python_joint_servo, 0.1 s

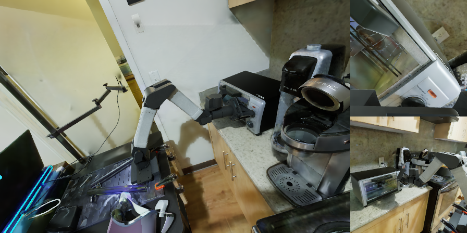R joints 2 126 66 49 3 -48, 582 -22 138, 98 -2 -19, 13 -66 74, 36. Camera 201 -521 602, 5 85 -53, 93 -24 -29
arm.servo_j([0.035, 2.204, 1.149, 0.858, 0.055, -0.842])
arm.gripper.move(0.036)

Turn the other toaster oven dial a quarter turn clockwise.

arm.servo_j([-0.031, 2.169, 1.164, 0.819, -0.050, -0.170])
arm.gripper.move(0.025)
